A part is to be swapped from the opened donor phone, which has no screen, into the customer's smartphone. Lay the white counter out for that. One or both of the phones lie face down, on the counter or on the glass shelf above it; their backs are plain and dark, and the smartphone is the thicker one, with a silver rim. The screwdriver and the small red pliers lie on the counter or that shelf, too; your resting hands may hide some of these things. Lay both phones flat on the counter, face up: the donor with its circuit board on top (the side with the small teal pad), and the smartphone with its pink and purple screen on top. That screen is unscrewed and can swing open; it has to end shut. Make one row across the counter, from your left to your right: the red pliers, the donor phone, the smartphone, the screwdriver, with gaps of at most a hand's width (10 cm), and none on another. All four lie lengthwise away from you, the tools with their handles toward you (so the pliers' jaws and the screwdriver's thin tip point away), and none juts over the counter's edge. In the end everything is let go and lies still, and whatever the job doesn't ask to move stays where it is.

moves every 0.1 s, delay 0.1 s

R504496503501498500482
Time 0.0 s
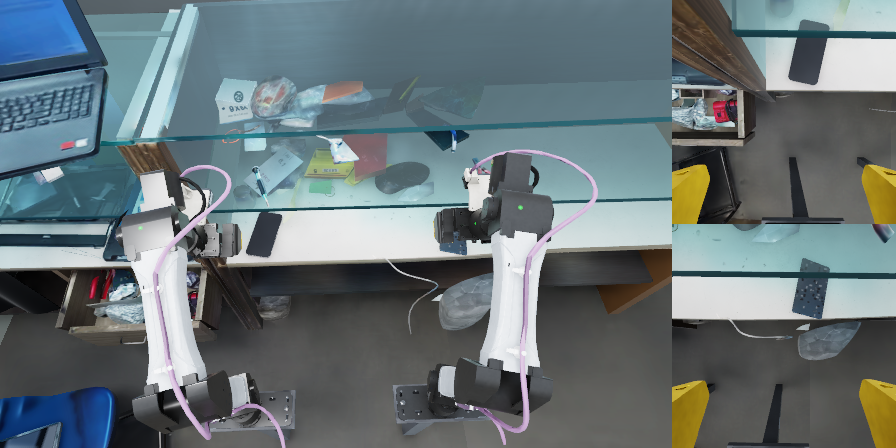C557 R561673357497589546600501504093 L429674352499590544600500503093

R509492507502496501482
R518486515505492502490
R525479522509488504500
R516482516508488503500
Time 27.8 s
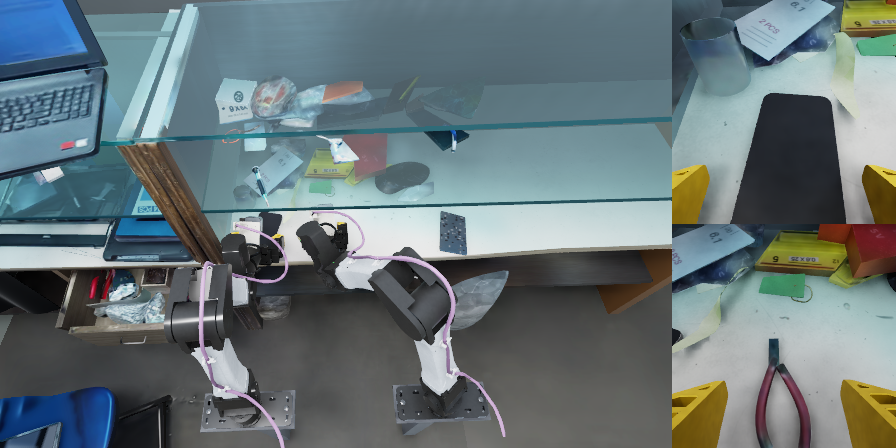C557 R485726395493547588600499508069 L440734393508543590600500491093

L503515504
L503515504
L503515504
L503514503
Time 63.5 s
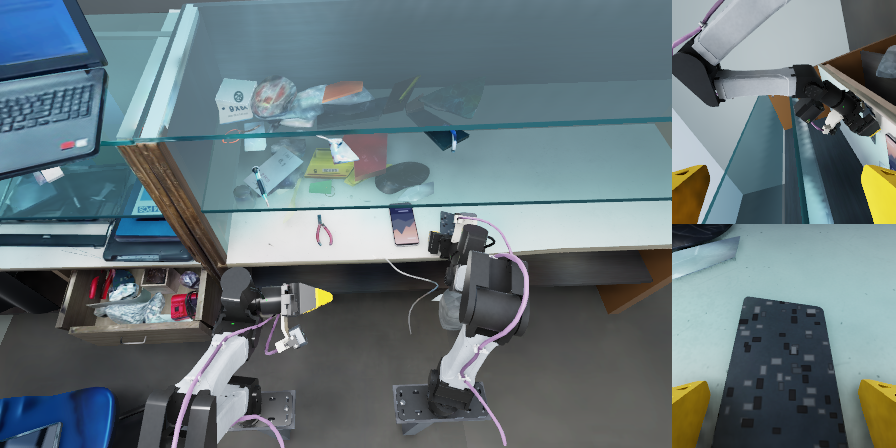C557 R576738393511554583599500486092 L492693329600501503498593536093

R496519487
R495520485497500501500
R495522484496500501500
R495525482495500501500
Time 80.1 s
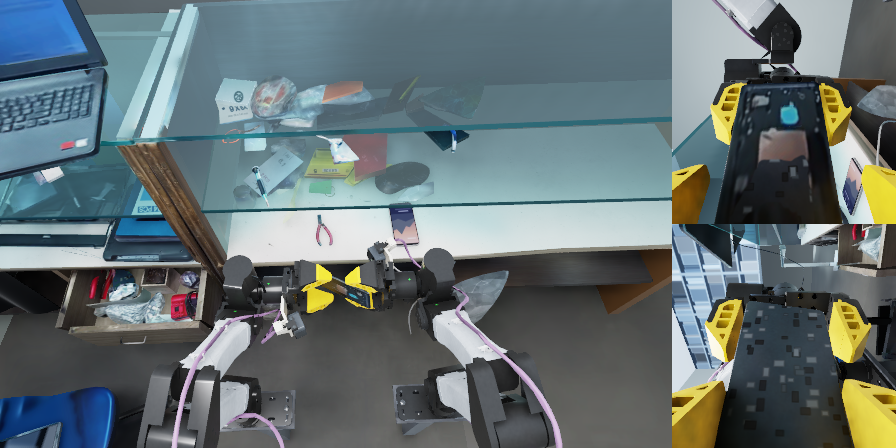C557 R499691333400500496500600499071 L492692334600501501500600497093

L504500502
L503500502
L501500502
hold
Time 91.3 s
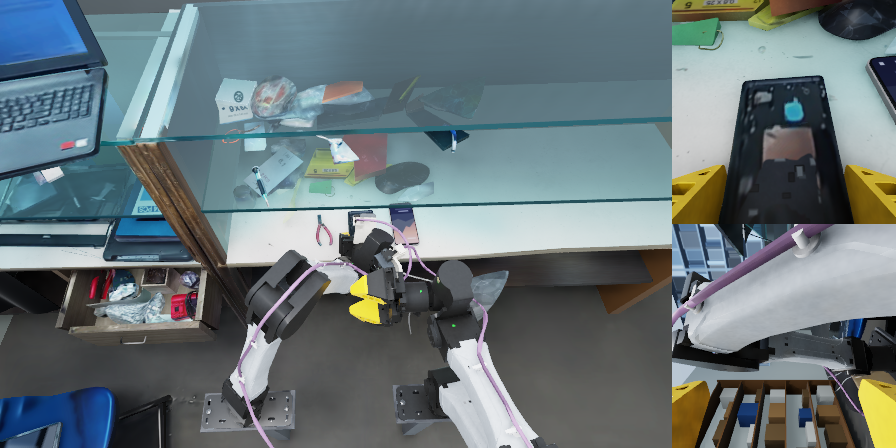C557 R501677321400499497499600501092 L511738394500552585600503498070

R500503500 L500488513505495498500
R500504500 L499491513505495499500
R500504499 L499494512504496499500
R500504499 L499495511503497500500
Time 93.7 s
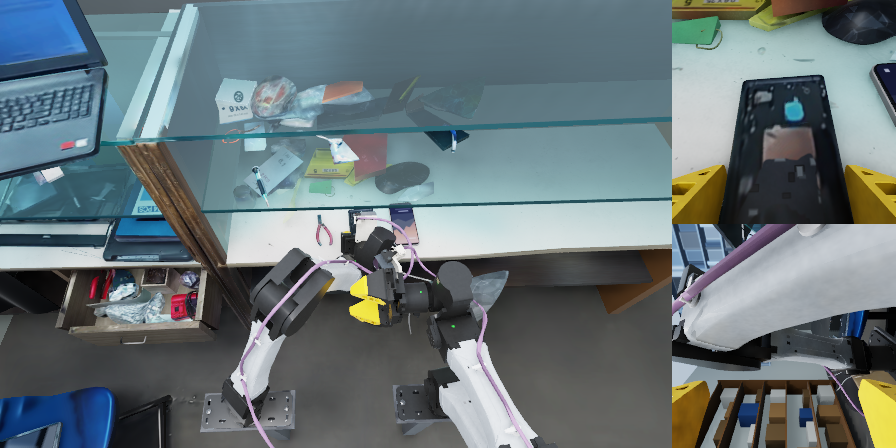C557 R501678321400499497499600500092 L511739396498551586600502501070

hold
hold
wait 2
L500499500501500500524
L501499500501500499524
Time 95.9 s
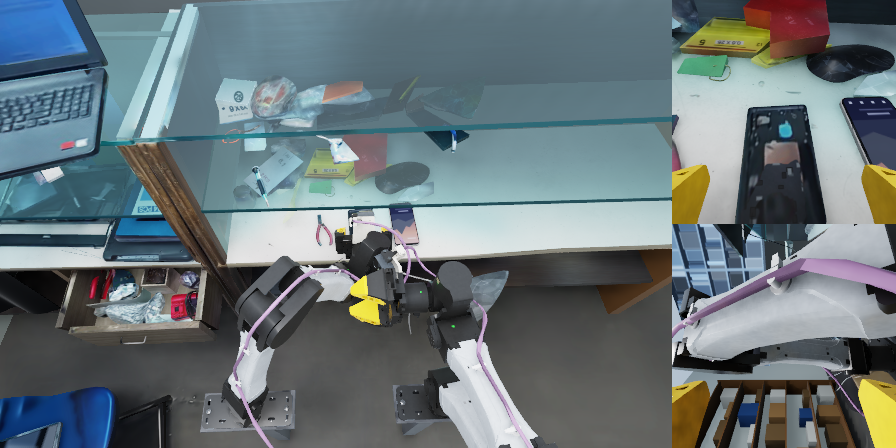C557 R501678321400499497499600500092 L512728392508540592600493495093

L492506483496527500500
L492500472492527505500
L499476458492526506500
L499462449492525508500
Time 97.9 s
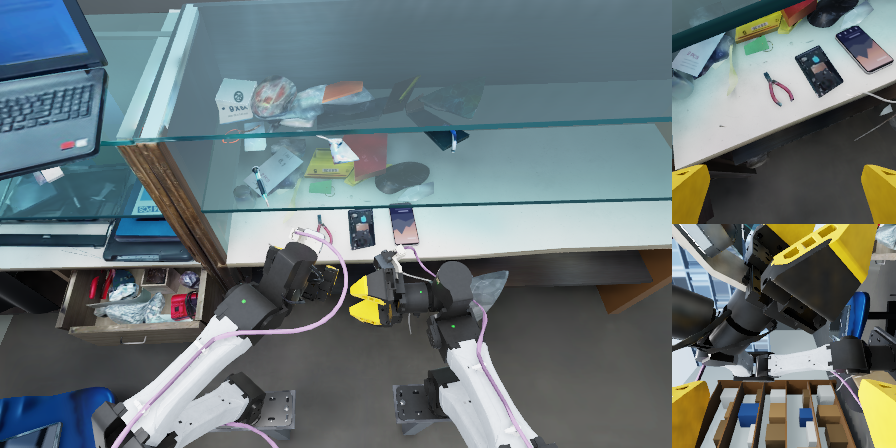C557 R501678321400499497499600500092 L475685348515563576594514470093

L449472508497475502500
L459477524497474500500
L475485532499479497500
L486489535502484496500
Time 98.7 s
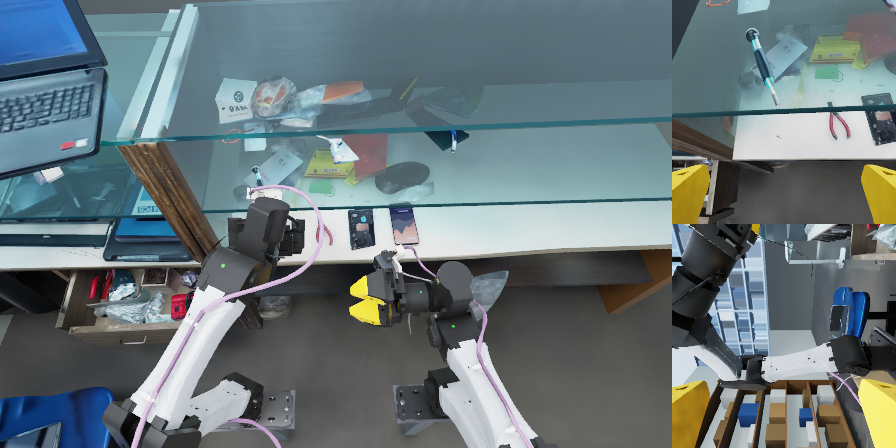C557 R501678321400499497499600500092 L459671364490559580599511505093

L494485543509490492500
L498489532507493493500
L498494527505495494500
L496497524504495494500
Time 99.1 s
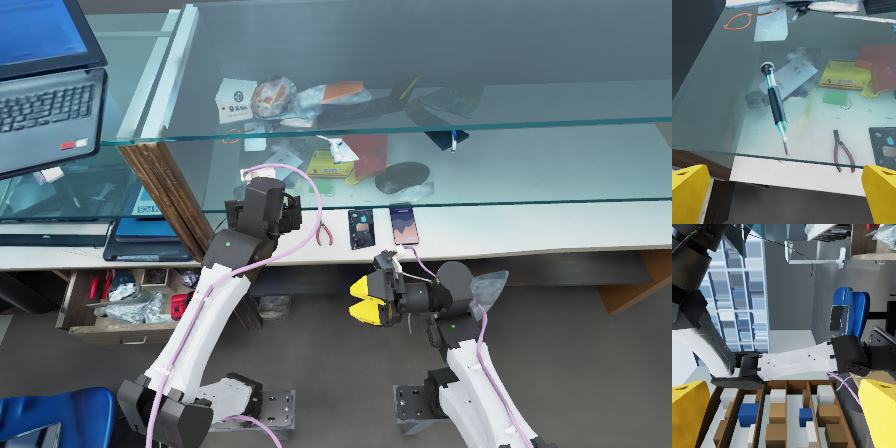C557 R501678321400499497499600500092 L457669375485555582599507513093

L494500525502495494500
L496502523501496495500
L499501519501497495500
L502499514502499495500
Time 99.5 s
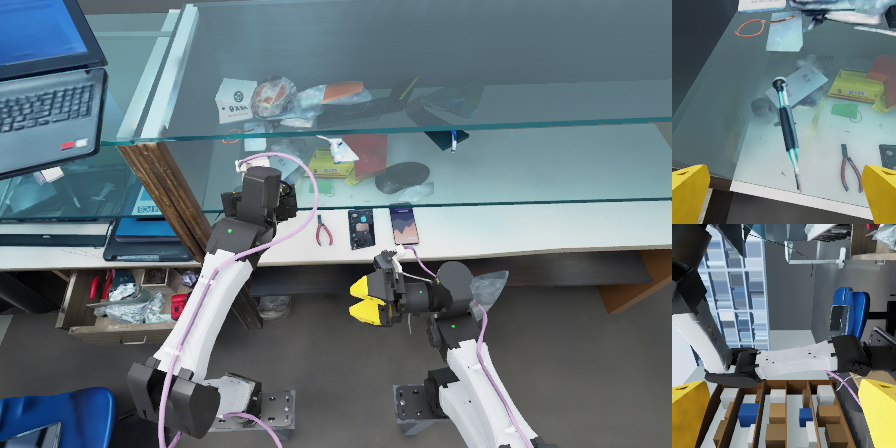C557 R501678321400499497499600500092 L453670381481555581598506519093

L503501511501499495500
L502502509500500495500
L502504510500500495500
L502505509499500495500
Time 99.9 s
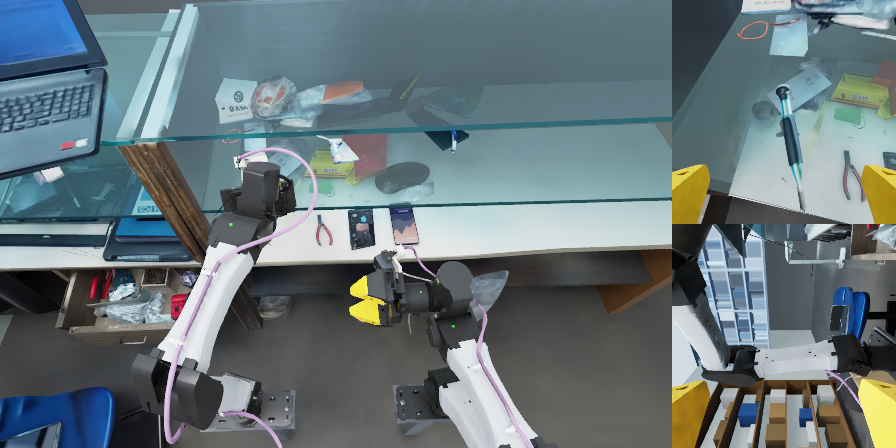C557 R501678321400499497499600500092 L452671384479555581597505522093

L503506509499500495500
L504505508499500495500
L505503506500501495500
L506501504500501496500
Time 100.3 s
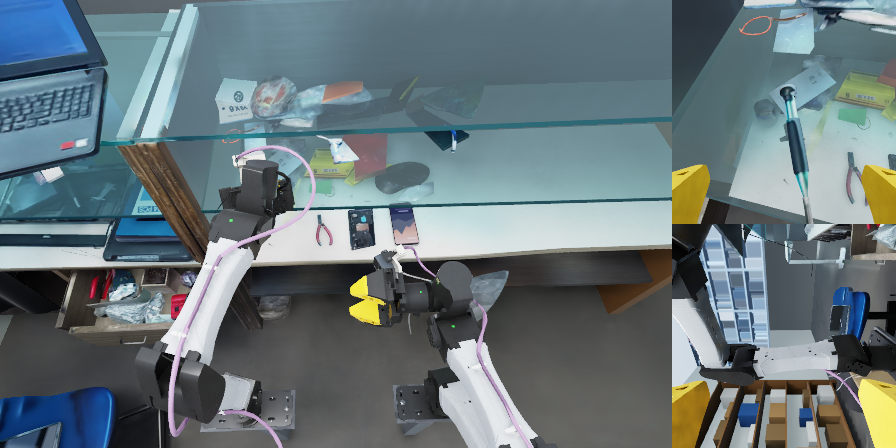C557 R501678321400499497499600500092 L451673386478556580597505523093

L506499504501501496500
L506500503500501496500
L506500503500501496500
L506500503500501496500
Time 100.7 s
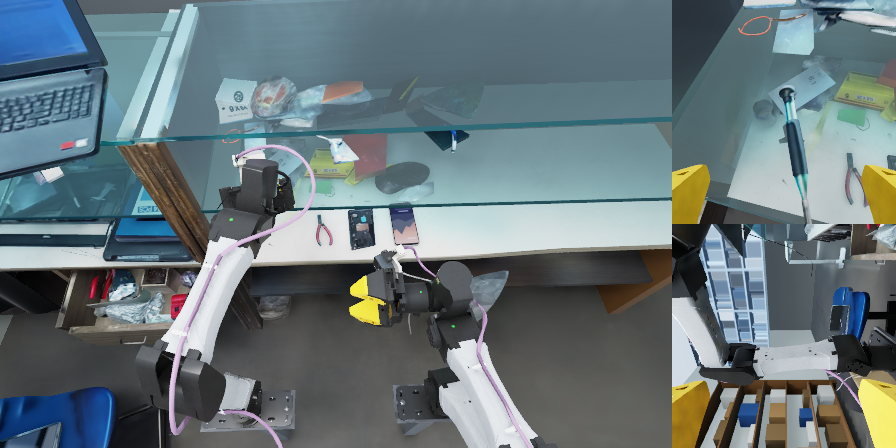C557 R501678321400499497499600500092 L451673386479556580597504523093

L504501501
L503501501
hold
hold
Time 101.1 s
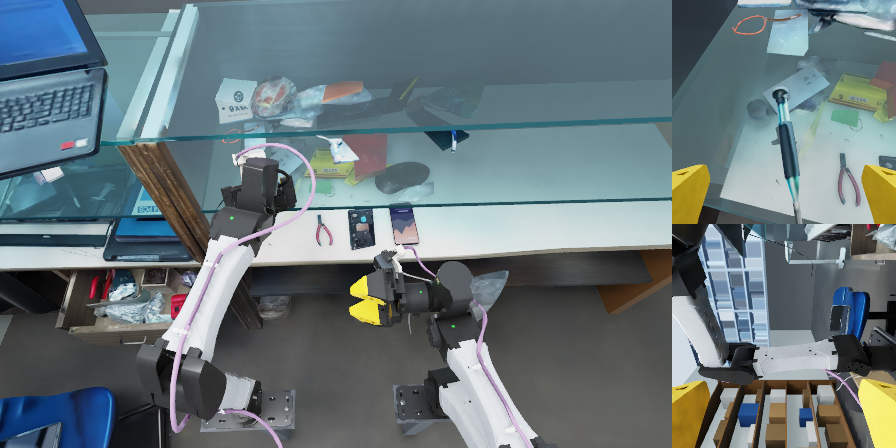C557 R501678321400499497499600500092 L452673387481557580597501522093

hold
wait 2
L500501500500500501495
L500503501500499501495
L501505502500499501491
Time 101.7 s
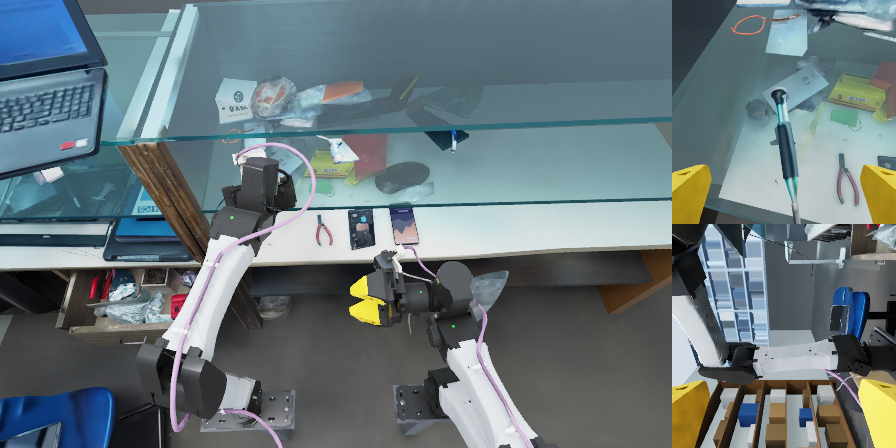C557 R501678321400499497499600500092 L452673387481557580597501522088

L501508503500498501491
L501508503500497501491
L500510503500496501491
L499512503500496501491
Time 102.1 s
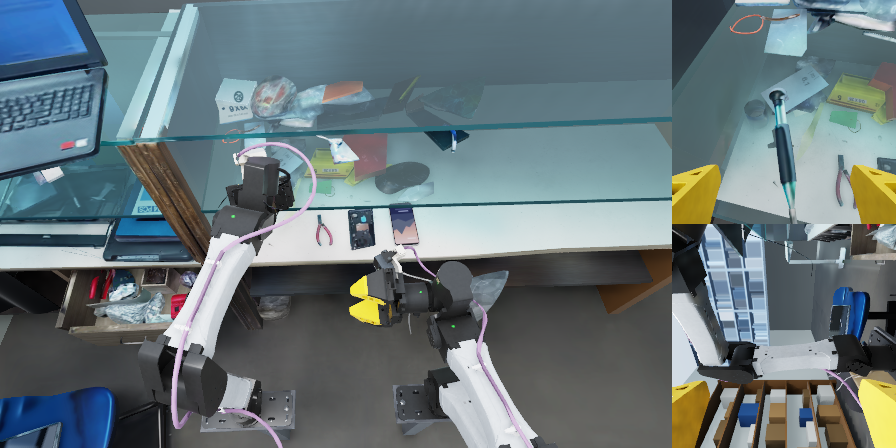C557 R501678321400499497499600500092 L453674388481557580597500523075

L499513502500496502491
L499515501500496502491
L499519501499496503491
L498521500498497503491
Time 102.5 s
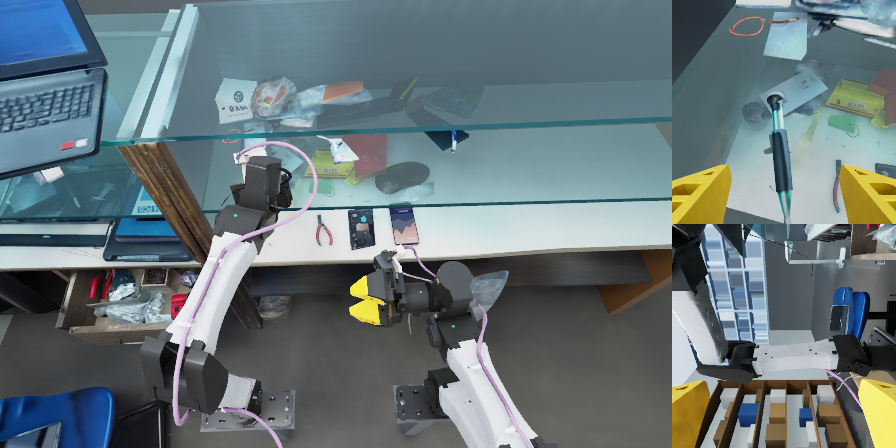C557 R501678321400499497499600500092 L453674389480556581597498525063

L498521500498497503491
L497520499498497503491
L497519499498497503491
L497520498498498503494
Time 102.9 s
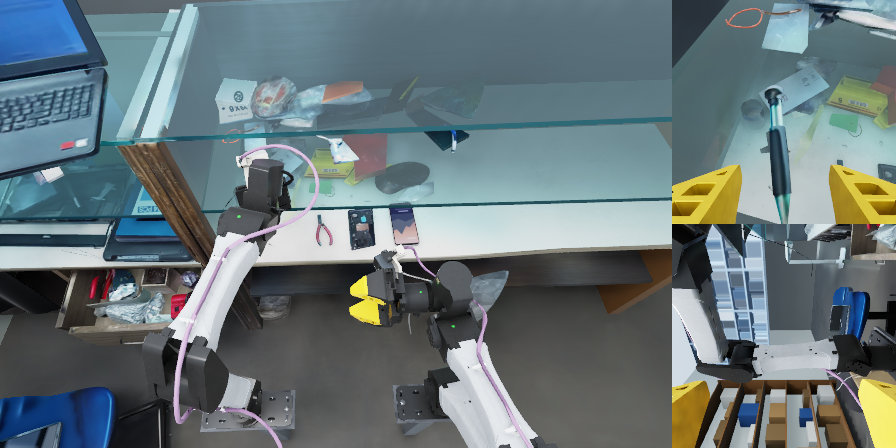C557 R501678321400499497499600500092 L453677390480556580597498525049

L497520496498498503500
L497518496498498503500
L497516494499498503500
L498515493500498503500
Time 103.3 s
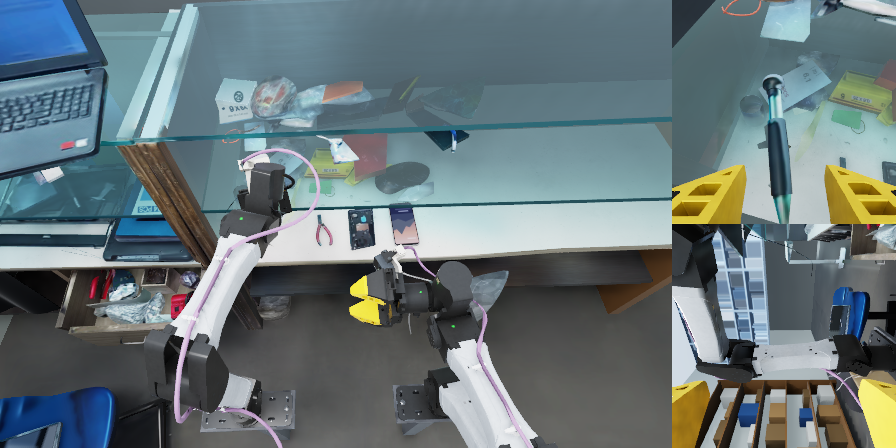C557 R501678321400499497499600500092 L453680390480556580597499525045

L498516491499498503500
L498519488497498503500
L499521485496499503500
L499523484495499503500
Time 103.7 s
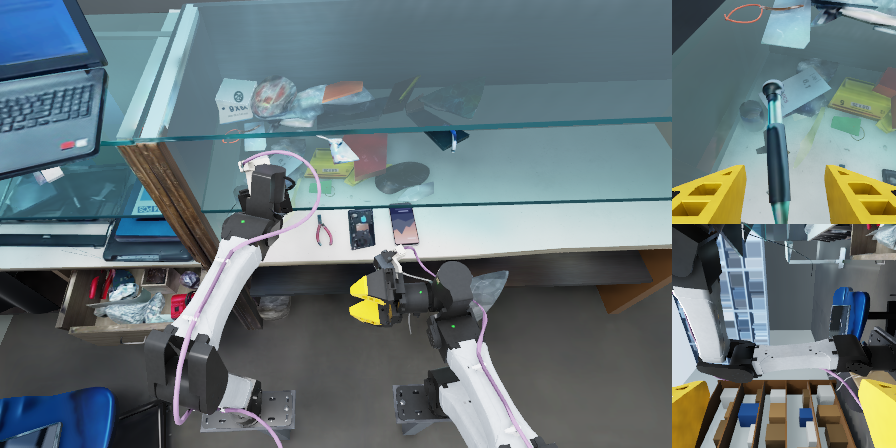C557 R501678321400499497499600500092 L453680391479553582596498526045

L500500500500500500500
L500500500500500500500
hold
L502502498
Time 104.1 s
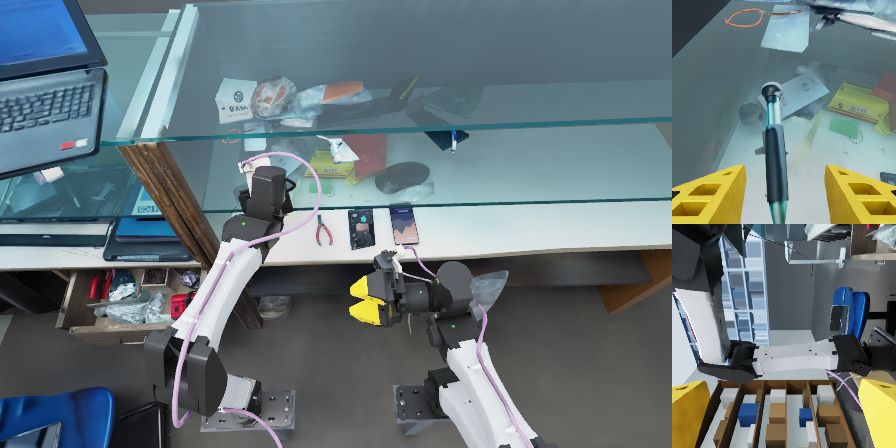C557 R501678321400499497499600500092 L453680391479552583596497526045

L501502498
L501503498
L501503498
L501503498
L500503498
L499503498
L499503499
L500503498
L500502498
L500503499
L500503499
L500502499
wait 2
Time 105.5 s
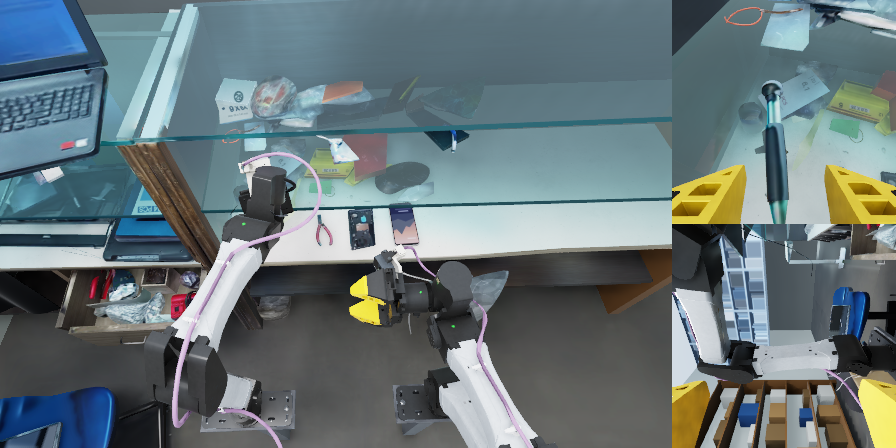C557 R501678321400499497499600500092 L453680391479552583596497526045

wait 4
L500501499500500500495
L500501499500500500495
L499501499500500500490
L500501499499500500490
L500501499499500500490
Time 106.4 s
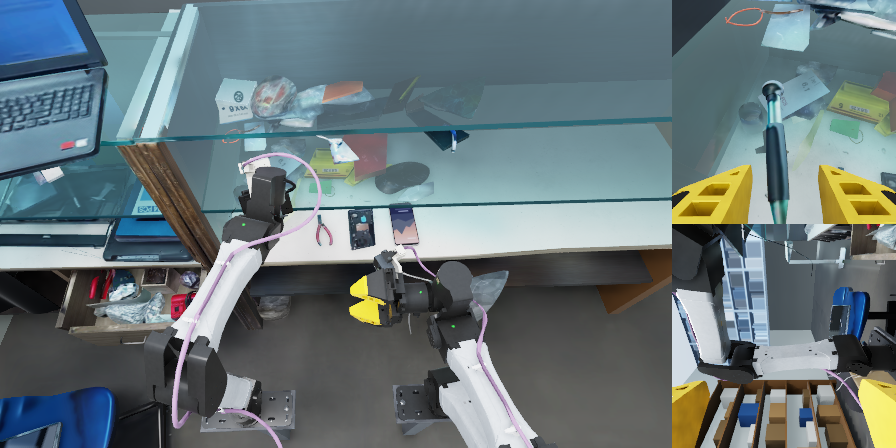C557 R501678321400499497499600500092 L453680391479551583596497526033

L500501499499500500490
L500501499499500500490
L500501499499500500490
L500501500499500500490
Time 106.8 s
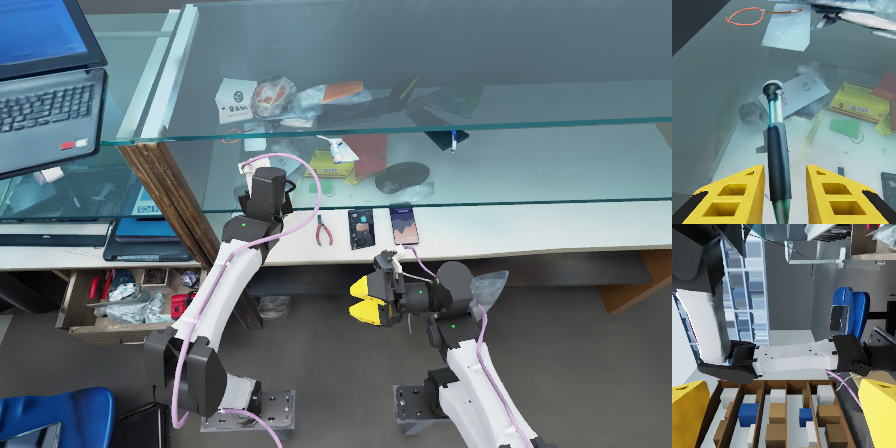C557 R501678321400499497499600500092 L453680391479551583596497527018

L500501500499500500491
L500500500499500500493
L500500500499500500494
L500500500499500500495
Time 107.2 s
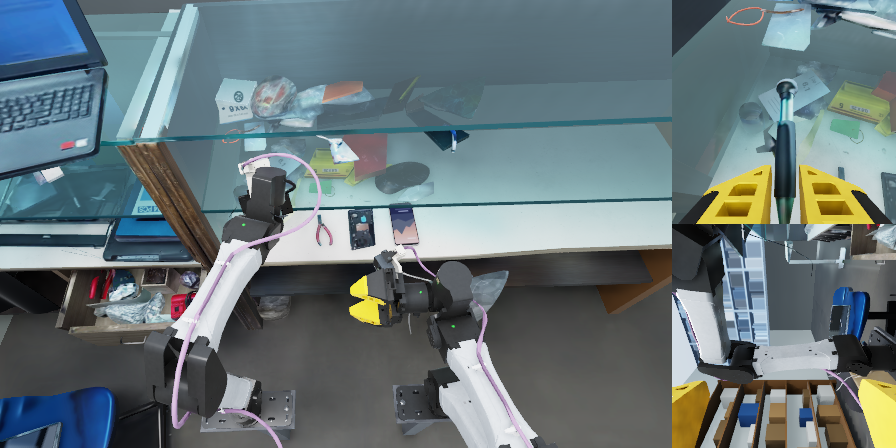C557 R501678321400499497499600500092 L453680391479551583596497527013

L500500500499500500495
L500495499501500501505
L500490499
L500479497504500501500
L500469496506499502500
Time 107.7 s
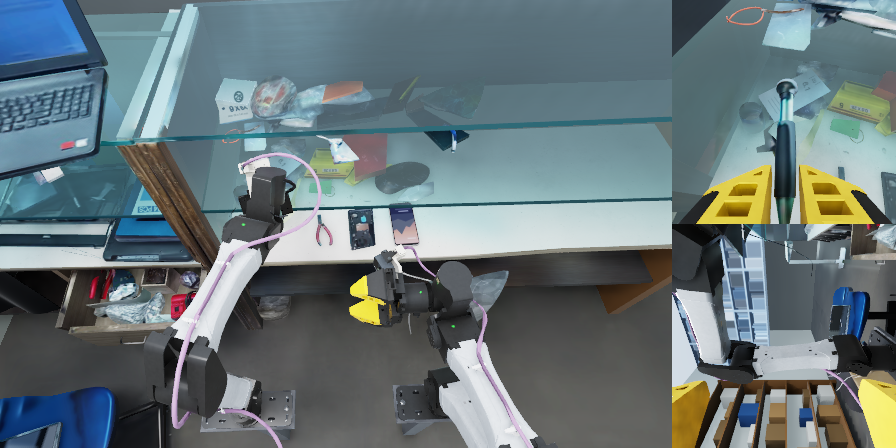C557 R501678321400499497499600500092 L453680390478552583596497527013

L501466497508500502500
L501464498509500502500
L498468499509499501500
L497472500508498502500
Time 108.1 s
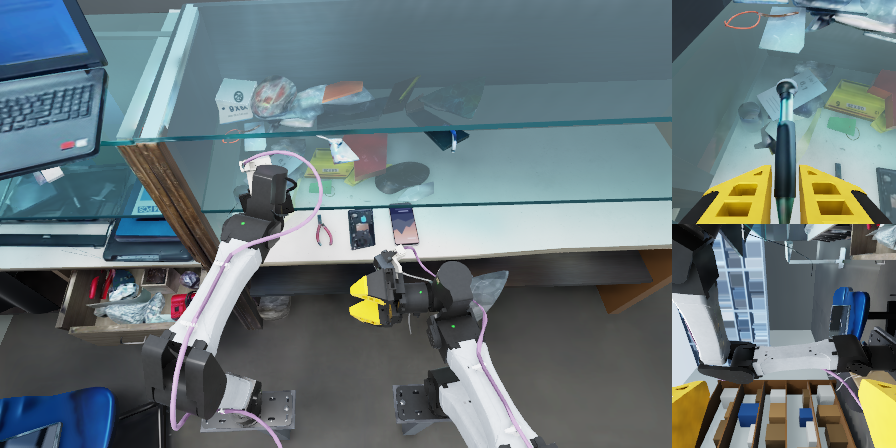C557 R501678321400499497499600500092 L454677389480552583597497525013

L497475500508498502500
L497476500508498502500
L496476501508498502500
L495476501508498502500
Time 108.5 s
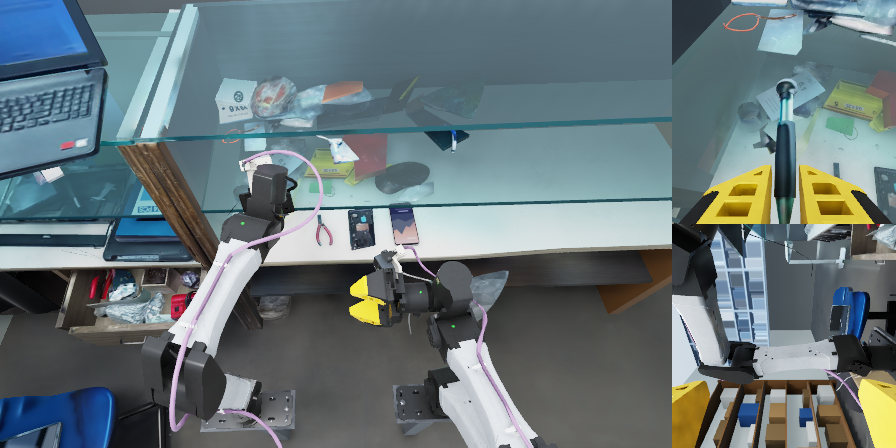C557 R501678321400499497499600500092 L455677389480552583597498525013

L496477501508498501500
L497481502506499501500
L499488503505499500500
L501494504503500500500
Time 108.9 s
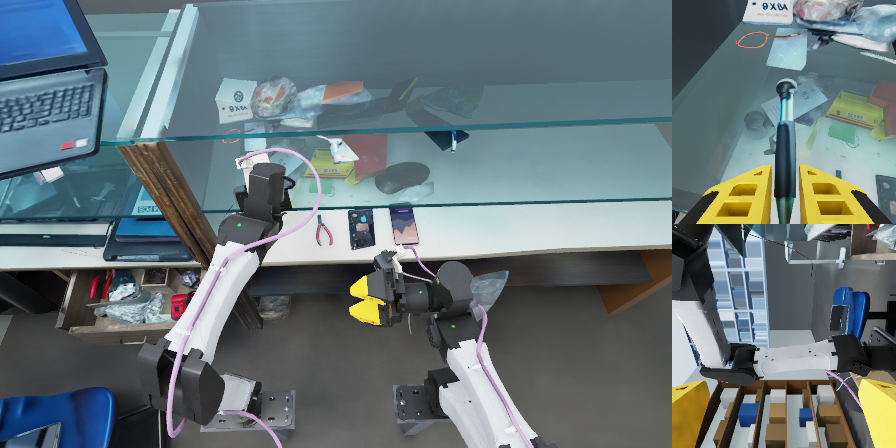C557 R501678321400499497499600500092 L453671389477547585596498527013

L501499503
L501500502
L501502501
L501503501
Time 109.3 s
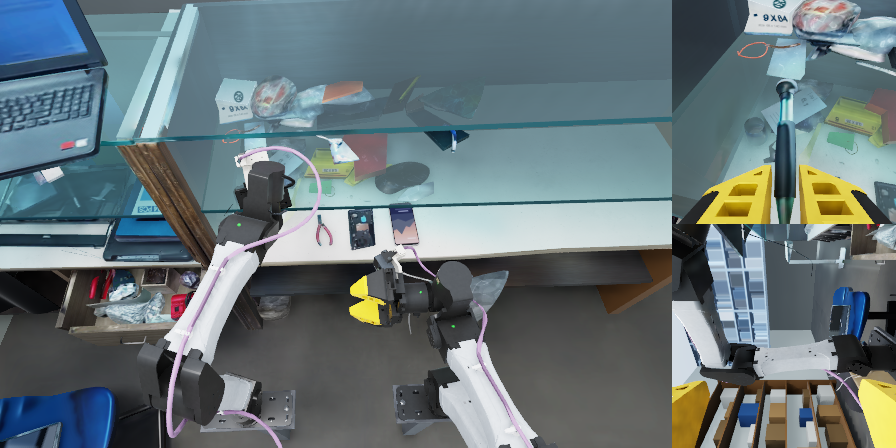C557 R501678321400499497499600500092 L453670389477545586596498527013

L501503501
L501503500
L501503500
L501504500
L501503500
L501503500
L501503500
L501503500
L500503500
L500503500
L500503500
R495501500502503499495 L505500494499502500500
R489502500504505499495 L509497487499504501500
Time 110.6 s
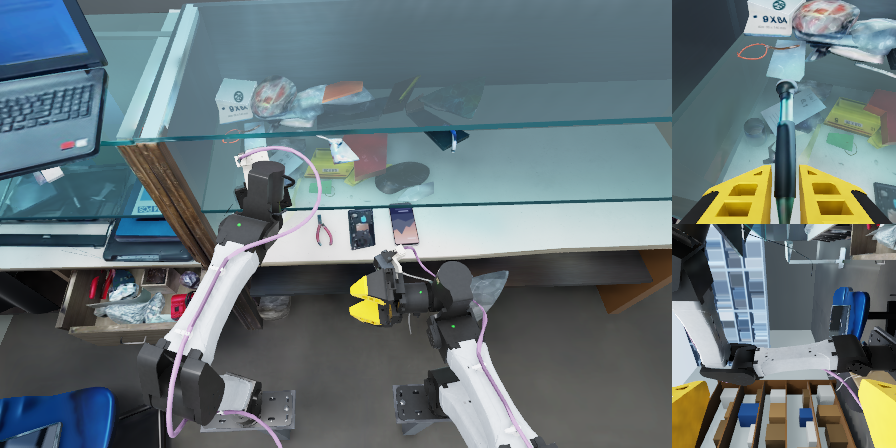C557 R501678321400499496499600500092 L454670389477545586596497527013

R483505499507509498491 L515493475499508502500
R480505500512513497491 L517490463499511503500
R482507503512516496491 L515490458498512504500
R485511505513518495491 L515497456496514504500
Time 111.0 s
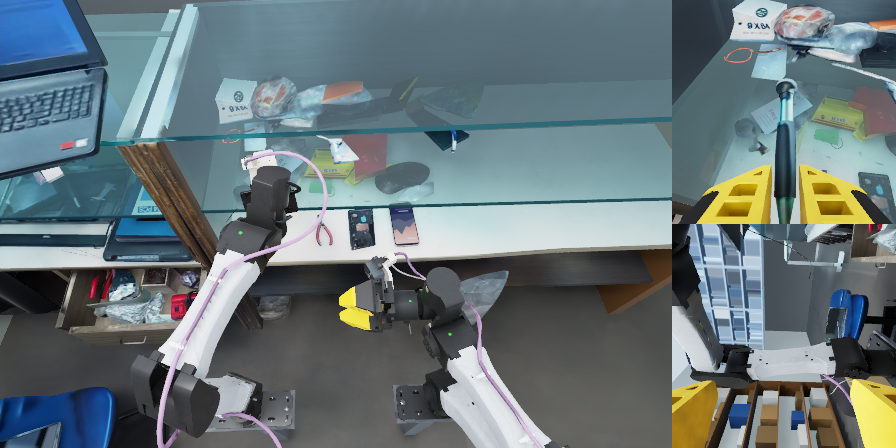C557 R494679316400501499501600509079 L460664382486542590598497517013

R488516506513519493491 L516506456494516505500
R490517505513518492491 L517514456493518505500
R494518503515518491491 L518518455492520505500
R498519502516519490491 L519520454493522504500
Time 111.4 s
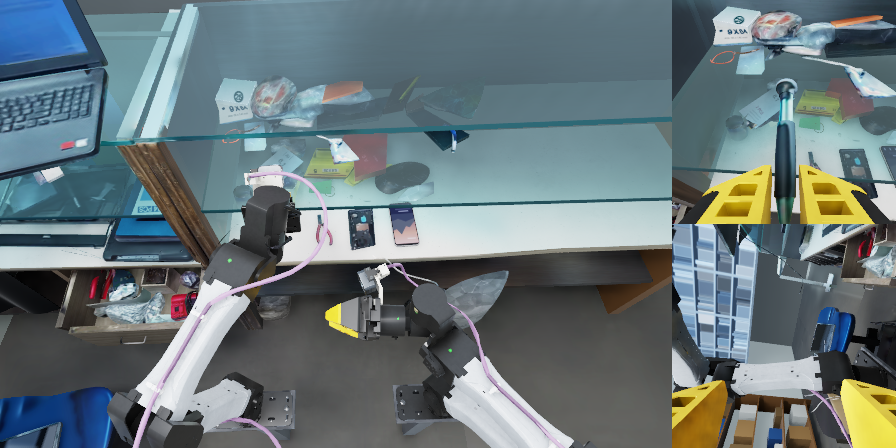C557 R490682312401505509507597521066 L466662370499541591600499502013

R501518503515518491491 L516520461493520503500
R506518501517517490491 L517526462492522504500
R509519500519518488491 L519531463492524504500
R509517502515515490491 L517531470492521504500
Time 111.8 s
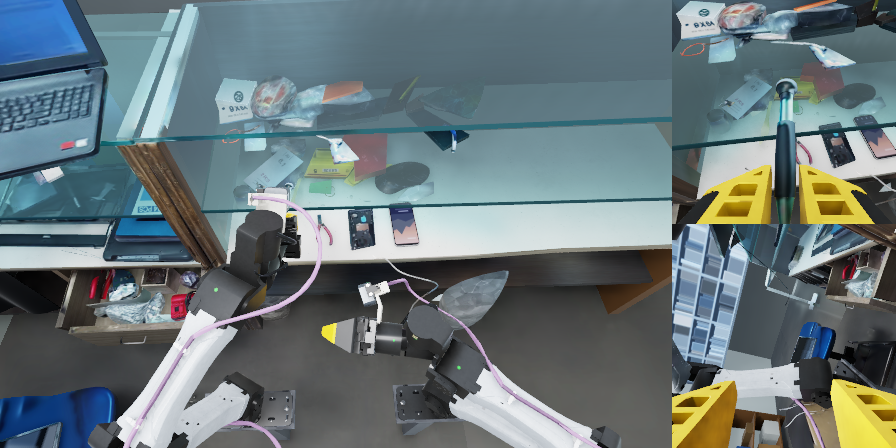C557 R489685307402509519516592536053 L470665359515544589599500484013

R514518499517513489494 L518534472492523504500
R520519497520512488500 L521537474492525504500
R524517488522505486500 L523545475492528505500
R527517488523501484500 L525545477492530505500
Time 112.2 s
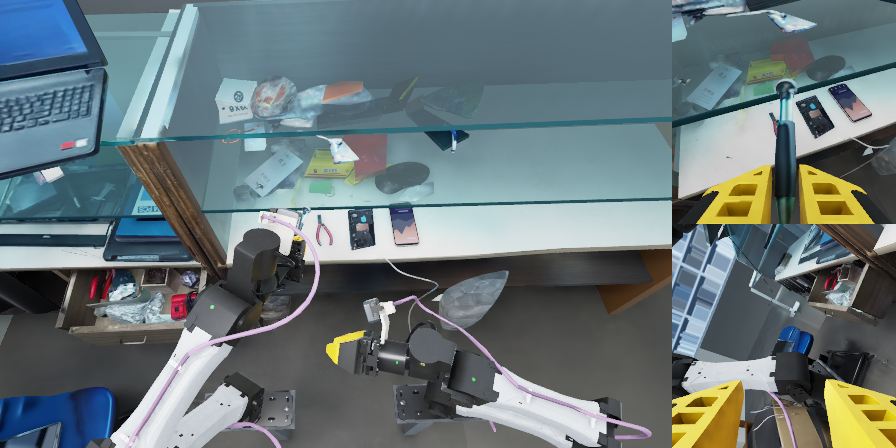C557 R492689301404513523523584549048 L475673352529549582594502466013

R523515498521500481500 L525540483494530504500
R519508500519496480500 L525534488497530502500
R511496501518491482500 L526528492500530501500
R503491499516486483500 L527526495501530500500
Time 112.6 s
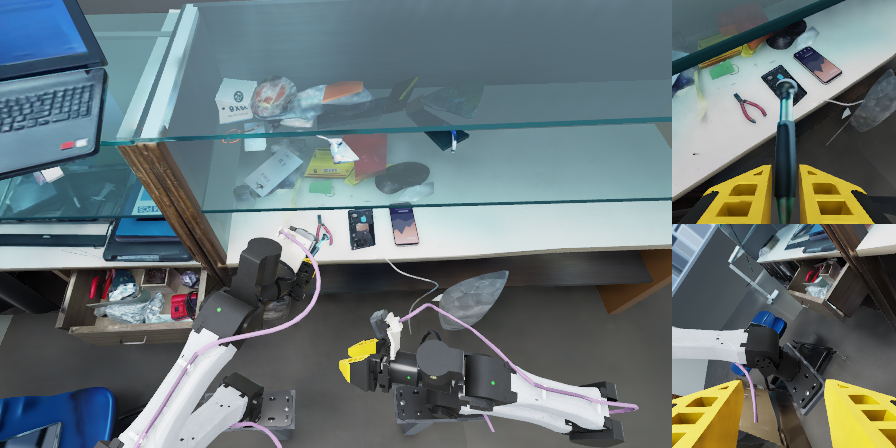C557 R499694300407527525537566565048 L481687347548558566580503440013

R496494502515482482500 L527525497503531499500
R492494503514479483500 L526525498504532499500
R491493510515478485500 L523526496504532498500
R489491513517476487500 L522526494503533498500
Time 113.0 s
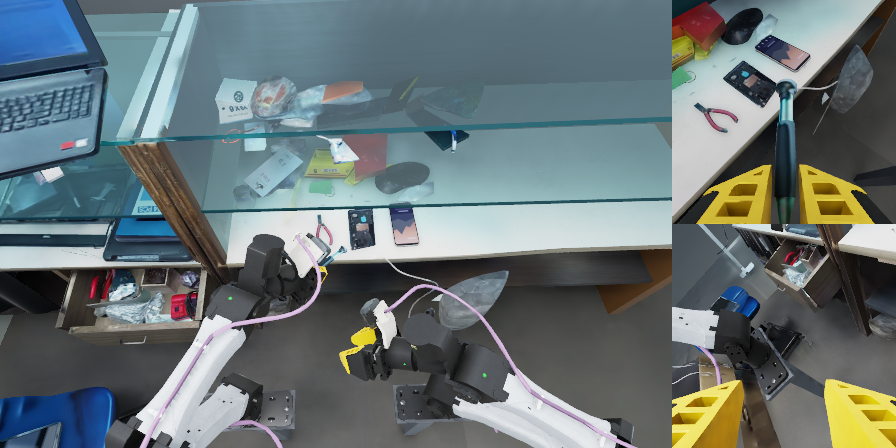C557 R498697305414547520544549575048 L487696348562559551562504421013

R489492520518474490500 L519526491503533496500
R490492526519473491500 L518527489502533495500
R493494532519473494500 L515526487502532493500
R494494532519472497500 L513524486502530491500
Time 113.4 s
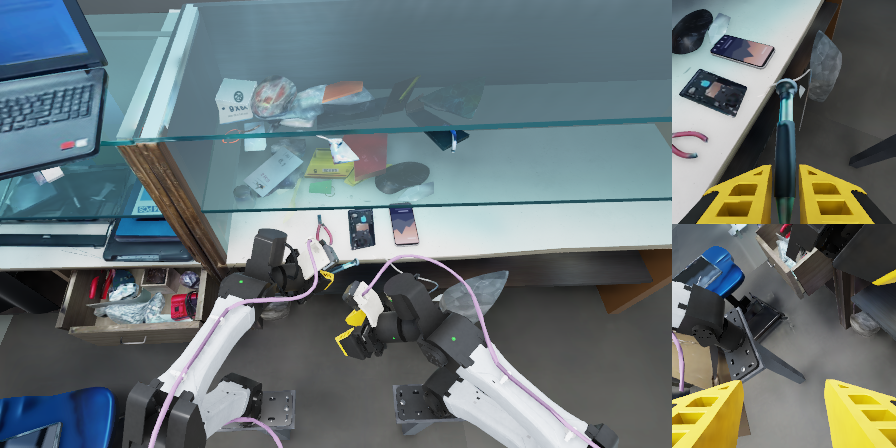C557 R496699316420559511536533587048 L492706348574559532538503407013

R496493524517476500500 L510517486502525491500
R498495523517478502500 L508515486502522490500
R501497526517479503500 L506515486501521490500
R502499530515481502500 L504516486499518490500
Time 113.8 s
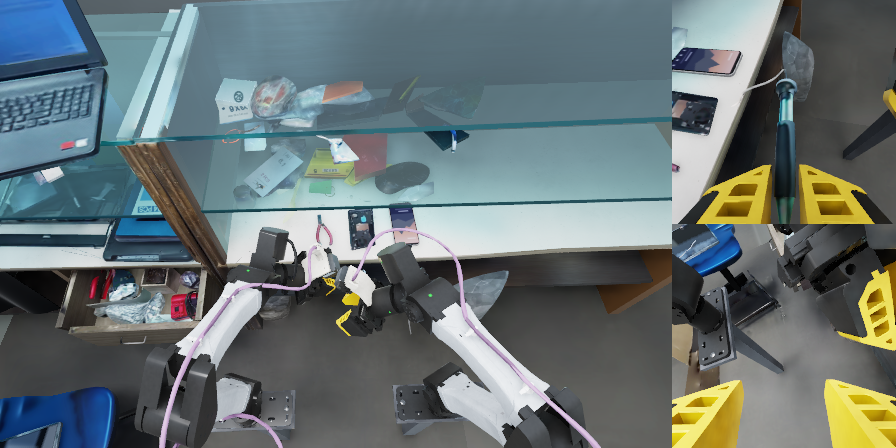C557 R496703325422562504523522595048 L494711347581556520520505402013

R503502528514482502500 L501515486497515492500
R503501522513483503500 L501510485497511493500
R503500518511486504500 L500508486496509494500
R503499515509488504500 L499507486494507494500
